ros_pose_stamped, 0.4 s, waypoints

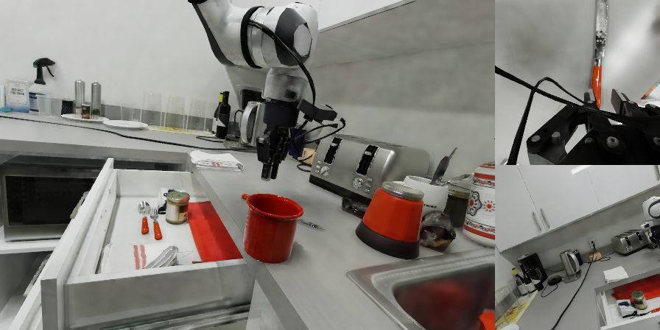R 666 -274 80, 0 0 -100, -97 24 0, 28. Camera 128 -400 222, 92 31 -23, 35 -92 16
pose: {position: {x: 0.6657, y: -0.2735, z: 0.0799}, orientation: {x: -0.618, y: 0.786, z: 0.001, w: 0.001}}
gripper: {position: 0.0281}

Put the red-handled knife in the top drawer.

pose: {position: {x: 0.6637, y: -0.2758, z: 0.0133}, orientation: {x: -0.622, y: 0.783, z: 0.002, w: 0.001}}
gripper: {position: 0.0279}
